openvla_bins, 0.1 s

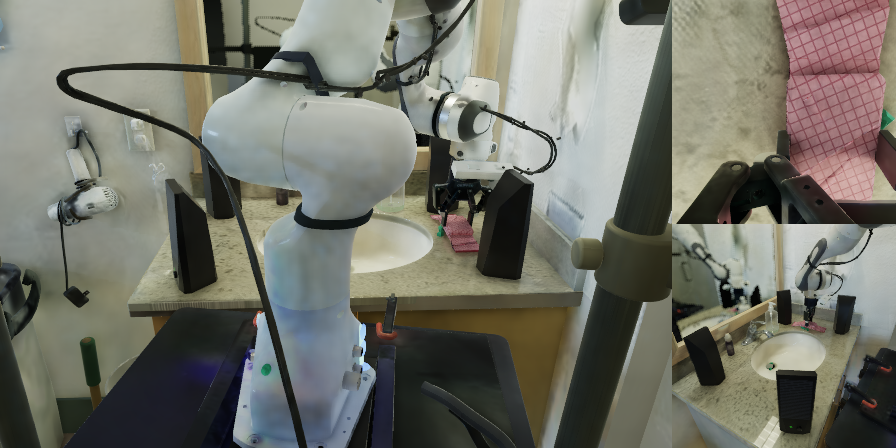R 295 -3 1238, -7 91 40, -99 -3 -10, 60. Camera 526, 0 -91 -40

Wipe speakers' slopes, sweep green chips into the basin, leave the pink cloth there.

119 128 127 128 128 128 59
